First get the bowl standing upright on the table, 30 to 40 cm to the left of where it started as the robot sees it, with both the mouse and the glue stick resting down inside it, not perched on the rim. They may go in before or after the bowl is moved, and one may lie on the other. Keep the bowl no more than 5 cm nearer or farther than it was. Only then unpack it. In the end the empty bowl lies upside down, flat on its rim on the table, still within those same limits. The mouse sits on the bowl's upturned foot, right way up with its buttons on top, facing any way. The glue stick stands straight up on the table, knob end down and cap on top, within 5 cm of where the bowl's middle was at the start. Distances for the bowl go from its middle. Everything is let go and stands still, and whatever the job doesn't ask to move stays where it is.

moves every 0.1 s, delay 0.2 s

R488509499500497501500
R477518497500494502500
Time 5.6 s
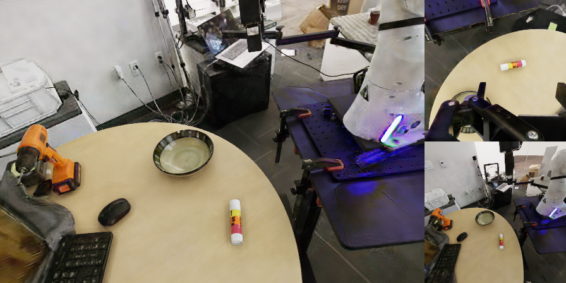C544 R514550353508598482481484403087e625461379

R457533495500490504500
R443545492500486504500
R433553491500483504500
R426556490500482504500
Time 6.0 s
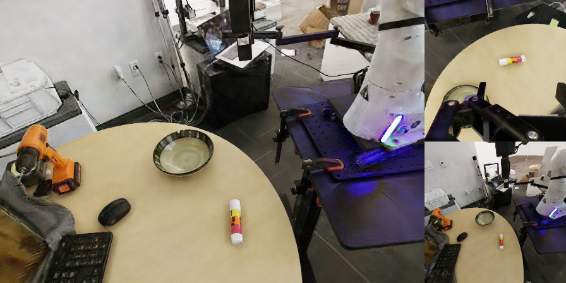C544 R506556352505598483489484402087e617459378

R421556490500482504500
R419556489500482504500
R418556489501482505500
R418556488501482505500
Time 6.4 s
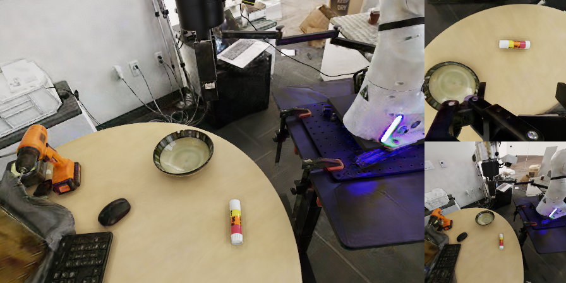C544 R488573350502599485507485401087e593456375

R417556488500481506500
R417556488500481506500
R416556488501482506500
R416557488501482506500
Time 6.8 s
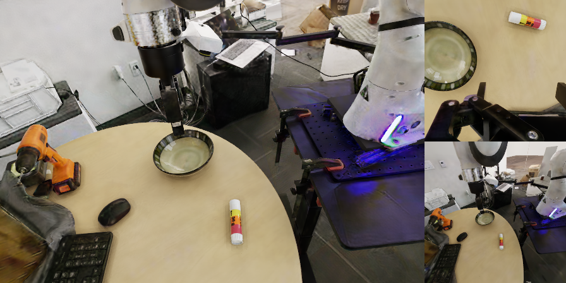C544 R467589347499599487525487404087e567462371

R416557487501482507500
R415557487501482507500
R415558488502482507500
R414557489502481508500
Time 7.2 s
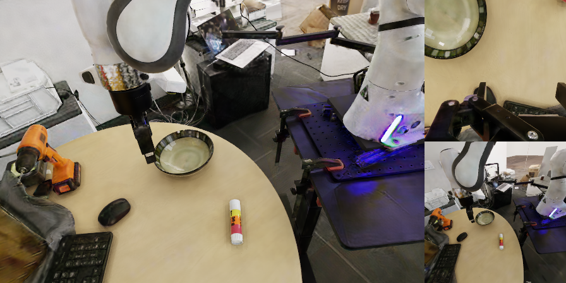C544 R444608343495599488544491411087e543476367

R414557490502482508500
R415556490502482508500
R424549492501485507500
R432542493501487506500
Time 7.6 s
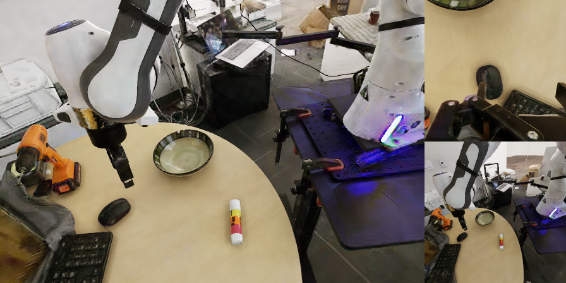C544 R426622341492599489558496418087e529492364

R451526496500491504500
R468513498500494503500
R481502499500496501500
R488496500
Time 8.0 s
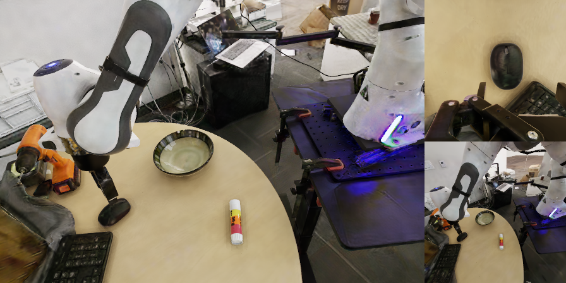C544 R412633339488599490565500424087e521507363

R492494500
R494495500
R496498501
R498500501
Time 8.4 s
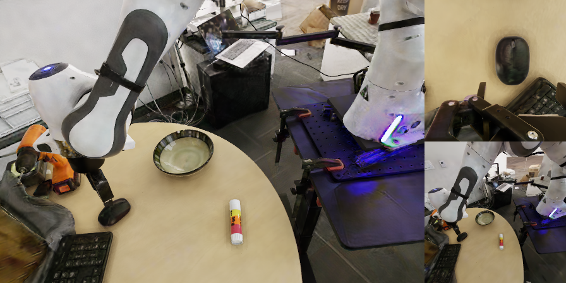C544 R410632338487599489567501425087e519510364

R499502501
R500502500
hold
hold
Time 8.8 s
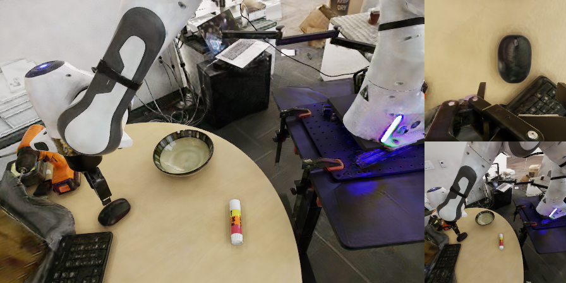C544 R409633339488599489567500426087e519511364

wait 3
R501513499
R501527498500498500500
R501537498
R499541497
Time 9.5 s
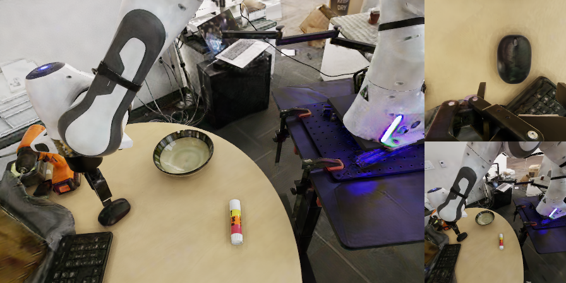C544 R410636339489599489568499426087e518514364

R495537498499498502500
R492528498499499503500
R491521498499499503500
R491516499499500503500
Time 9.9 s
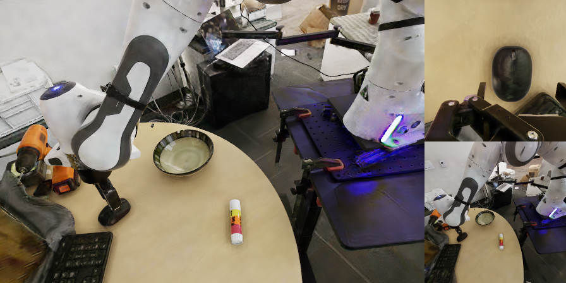C544 R412646338491599489569498428087e517520364

R491514499500500504500
R492513499500500504500
R493512499500500503500
R494509499499500503500
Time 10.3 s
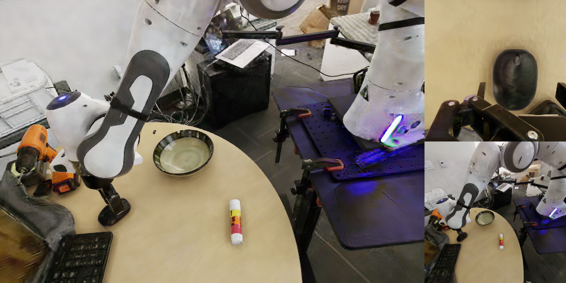C544 R411650338491599489569498428087e516523364

R493509499499500503500
R494509499499500503500
R494509499499500503500
R494507499500500503500
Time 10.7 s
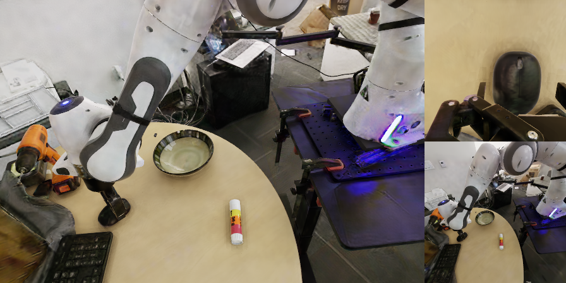C544 R411652338491599489569498428087e516525364

R494505499500500503500
R494503499500500503500
R494501499500501503500
R494501499500501503500
